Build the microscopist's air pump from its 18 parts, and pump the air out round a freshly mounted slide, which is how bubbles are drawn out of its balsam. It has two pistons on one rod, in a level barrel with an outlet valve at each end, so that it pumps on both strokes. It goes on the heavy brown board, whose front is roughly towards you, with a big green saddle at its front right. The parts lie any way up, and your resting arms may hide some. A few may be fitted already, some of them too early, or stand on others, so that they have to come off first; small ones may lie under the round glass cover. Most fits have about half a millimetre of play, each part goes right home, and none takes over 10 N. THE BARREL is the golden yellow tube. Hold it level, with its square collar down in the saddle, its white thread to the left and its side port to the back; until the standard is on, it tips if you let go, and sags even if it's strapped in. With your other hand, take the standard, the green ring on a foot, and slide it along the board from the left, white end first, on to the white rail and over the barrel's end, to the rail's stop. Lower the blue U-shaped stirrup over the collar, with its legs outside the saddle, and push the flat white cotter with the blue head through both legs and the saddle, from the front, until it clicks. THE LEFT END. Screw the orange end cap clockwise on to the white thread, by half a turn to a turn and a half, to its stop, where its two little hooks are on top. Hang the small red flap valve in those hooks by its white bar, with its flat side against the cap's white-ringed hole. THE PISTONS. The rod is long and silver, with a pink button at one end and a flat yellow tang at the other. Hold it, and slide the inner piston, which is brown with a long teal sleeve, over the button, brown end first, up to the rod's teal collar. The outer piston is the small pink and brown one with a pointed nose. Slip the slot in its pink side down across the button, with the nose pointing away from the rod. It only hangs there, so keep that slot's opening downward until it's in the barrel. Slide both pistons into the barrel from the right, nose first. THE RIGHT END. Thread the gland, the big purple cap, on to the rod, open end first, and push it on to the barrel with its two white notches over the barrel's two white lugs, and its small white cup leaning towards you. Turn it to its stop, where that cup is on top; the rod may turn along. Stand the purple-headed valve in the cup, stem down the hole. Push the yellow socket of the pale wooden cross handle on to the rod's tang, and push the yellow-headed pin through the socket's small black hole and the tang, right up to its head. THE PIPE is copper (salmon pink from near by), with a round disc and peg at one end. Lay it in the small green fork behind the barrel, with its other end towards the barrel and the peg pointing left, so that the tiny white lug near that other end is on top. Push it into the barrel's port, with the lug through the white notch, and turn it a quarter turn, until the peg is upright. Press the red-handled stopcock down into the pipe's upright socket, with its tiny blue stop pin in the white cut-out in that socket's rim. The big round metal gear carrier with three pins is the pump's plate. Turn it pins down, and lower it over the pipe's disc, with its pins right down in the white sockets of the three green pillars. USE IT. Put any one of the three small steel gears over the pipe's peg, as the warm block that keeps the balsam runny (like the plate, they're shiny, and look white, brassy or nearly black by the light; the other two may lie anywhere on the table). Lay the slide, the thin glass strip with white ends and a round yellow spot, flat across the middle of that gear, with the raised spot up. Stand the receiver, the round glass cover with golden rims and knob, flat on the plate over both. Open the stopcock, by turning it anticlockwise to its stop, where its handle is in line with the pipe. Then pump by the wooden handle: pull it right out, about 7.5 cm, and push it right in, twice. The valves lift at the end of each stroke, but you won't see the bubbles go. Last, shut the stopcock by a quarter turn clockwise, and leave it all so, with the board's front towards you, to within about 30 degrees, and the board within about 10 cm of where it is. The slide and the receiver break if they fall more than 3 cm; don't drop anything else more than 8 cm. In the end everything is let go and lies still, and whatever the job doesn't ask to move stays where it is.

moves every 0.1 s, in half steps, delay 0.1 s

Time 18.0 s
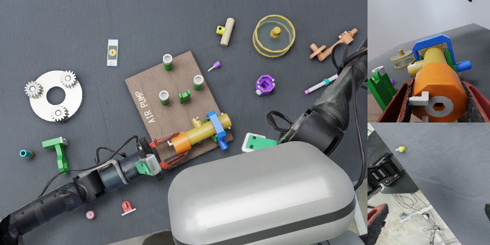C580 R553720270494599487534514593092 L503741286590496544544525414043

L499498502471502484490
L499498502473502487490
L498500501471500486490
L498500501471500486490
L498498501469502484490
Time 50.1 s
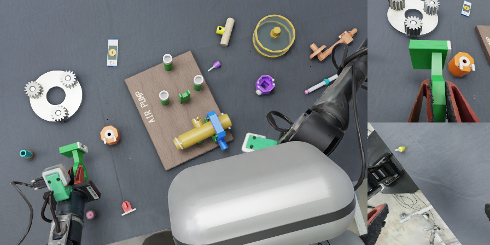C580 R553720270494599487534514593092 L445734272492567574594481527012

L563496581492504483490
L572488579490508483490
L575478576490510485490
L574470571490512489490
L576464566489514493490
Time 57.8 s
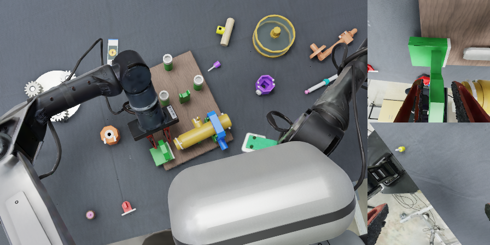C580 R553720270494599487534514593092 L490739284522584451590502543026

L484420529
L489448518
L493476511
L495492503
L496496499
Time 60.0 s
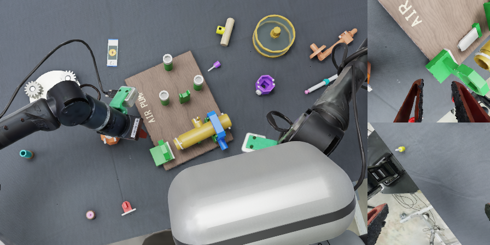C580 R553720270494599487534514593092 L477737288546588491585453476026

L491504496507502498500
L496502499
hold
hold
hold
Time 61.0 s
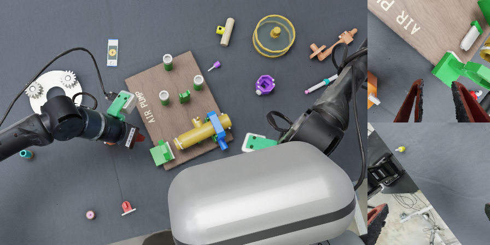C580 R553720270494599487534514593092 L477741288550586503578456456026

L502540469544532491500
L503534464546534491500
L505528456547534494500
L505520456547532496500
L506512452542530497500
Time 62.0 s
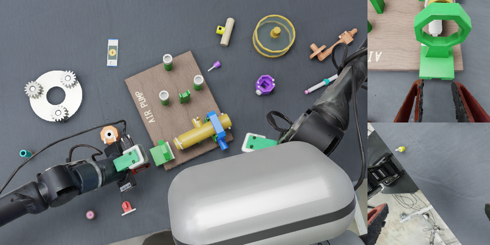C580 R553720270494599487534514593092 L481746276565570529541500409026

hold
hold
hold
L500500500500500500538
L500500500500500500538
L500500500500500500523
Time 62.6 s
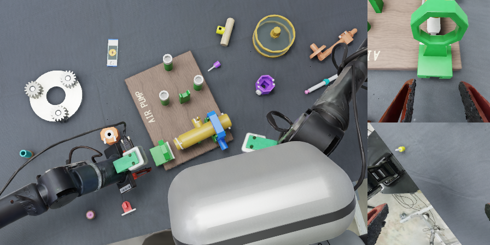C580 R553720270494599487534514593092 L481746276565570529541500409060

hold
hold
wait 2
L503506503
L509512506
L513516506498500501500
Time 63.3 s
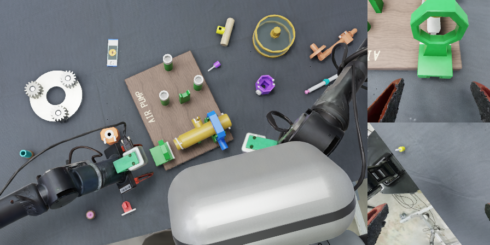C580 R553720270494599487534514593092 L481747276565570530541501409064

L514518508
L511516507
L509514506
L509514504
L511514505
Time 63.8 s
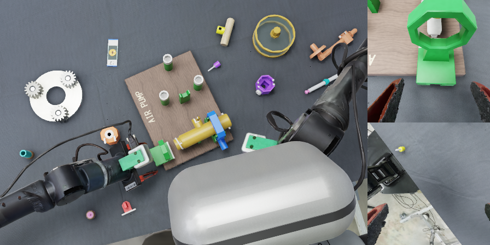C580 R553720270494599487534514593092 L484750277565570529541500409064

L509514504
L509512504
L507512504
L505510503
L505510503
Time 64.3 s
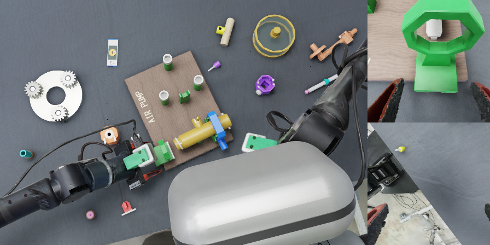C580 R553720270494599487534514593092 L486752278565570529541500409064

L505510505
L505510505
L505510503
L505510503
L505510503
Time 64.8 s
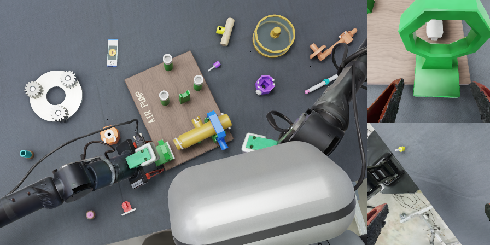C580 R553720270494599487534514593092 L487753278565570529541500409064

L505510505
L505510503
L505510503
L505510503
L503508503
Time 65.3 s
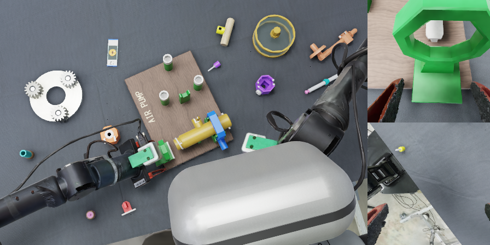C580 R553720270494599487534514593092 L488754279565570529541500409064

L501506502
L499506502
L498506501
L499504502
L499504502
hold
L499502502498500501460
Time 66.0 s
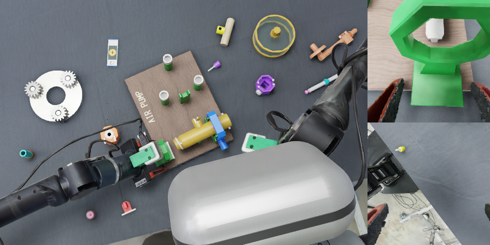C580 R553720270494599487534514593092 L488755279565570529541500409064

L498500501498500501460
L499498502500500500460
L500498500500500500460
L500500500500500500460
L500500500500500500460
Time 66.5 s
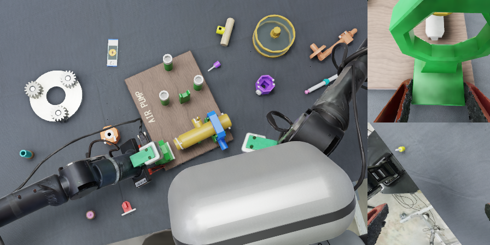C580 R553720270494599487534514593092 L488755279564571529541499409046

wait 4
R498500501
R489502503499494502500
R477504508498488506500
R465508514497484510500
R459510516497480512500
R449512520496476514500
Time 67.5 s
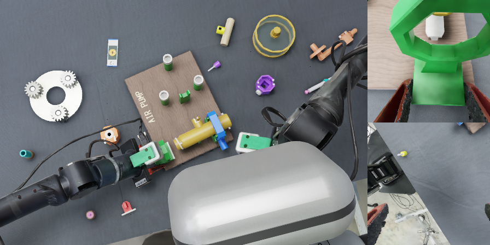C580 R548721272491598485521517596092 L488755279564571529541499409046

R443514526498474516500
R438514531500474516500
R437516535501472519500
R436516537503470519500
R440518540505470520500
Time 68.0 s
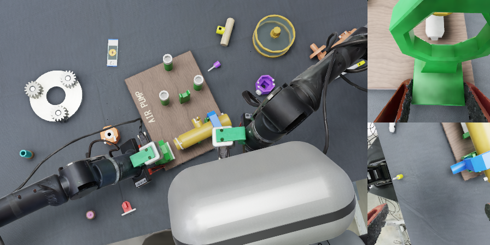C580 R533724280480596481492517598092 L488755279564571529541499409046

R439518542507470520500
R445518543508474519500
R449516542508474517500
R456516540509476515500
R462514535509480513500
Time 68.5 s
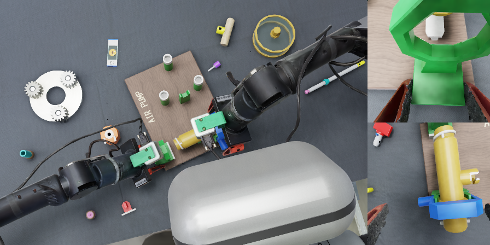C580 R520728292469593482464506593092 L488755279564571529541499409046

R468512529508484510500
R476510521506488508500
R484506512503494505500
R493502504
R496502501
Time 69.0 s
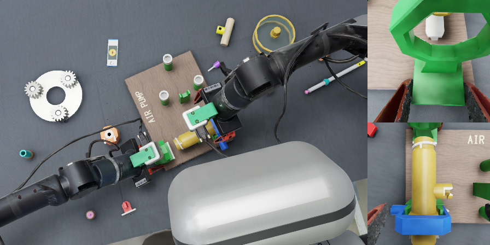C580 R515730297465592483456500590092 L488755279564571529541499409046

hold
hold
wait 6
R499508498500500500483
R497514497500500500483
R495520495501500498491
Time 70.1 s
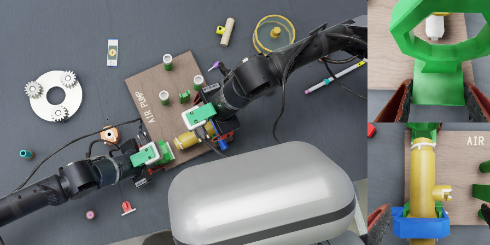C580 R515731296465592483455500590076 L488755279564571529541499409046

R497514495
R496514493
R497516495
R497516495
R497514495
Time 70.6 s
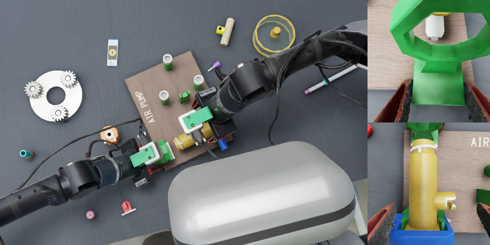C580 R513734295465592483455500589076 L488755279564571529541499409046

R497512495
R497512495
R497512497
R499510498
R499510498
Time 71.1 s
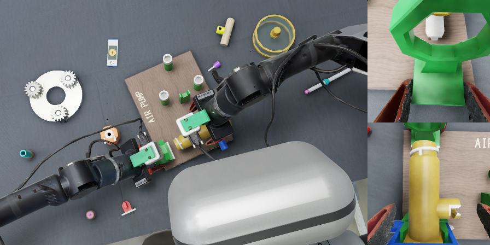C580 R512737294465592483455500589076 L488755279564571529541499409046

R499510498
R501508498
R501506498
R500506500
R500506500
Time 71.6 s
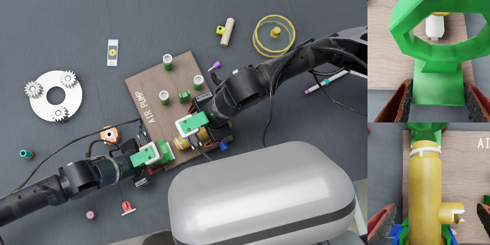C580 R511739294465592483455500590076 L488755279564571529541499409046

R501506498
R501506498
R501506498
R500504500
R500504500
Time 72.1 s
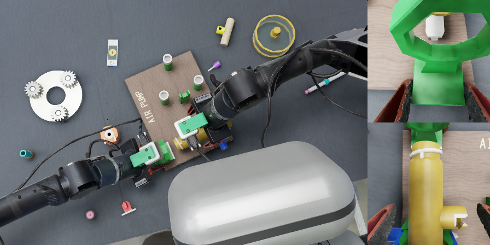C580 R511740293465592483455500590076 L488755279564571529541499409046

R500506500
R500506500
R501506498
R500506500
R500504500
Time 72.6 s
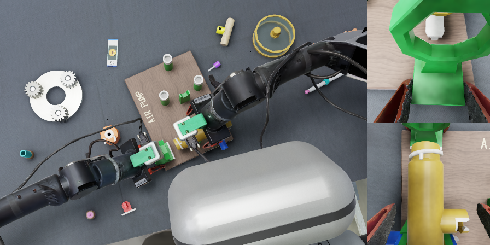C580 R511741293465592483455500589076 L488755279564571529541499409046

hold
hold
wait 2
R500500500500500500460
R500500500500500500460
R500500500500500500460
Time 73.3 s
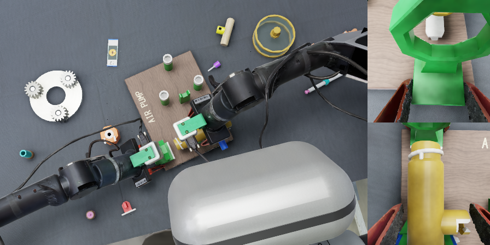C580 R511741293465592483455500590055 L488755279564571529541499409046

R501500498498498499460
R501500498498498499460
R499500502500500500460
hold
hold
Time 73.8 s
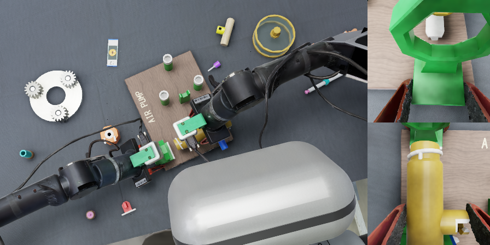C580 R511741293465592483455500589055 L488755279564571529541499409046

hold
hold
R502500501497500503490
R502498501494502507490
R502498501496502507490
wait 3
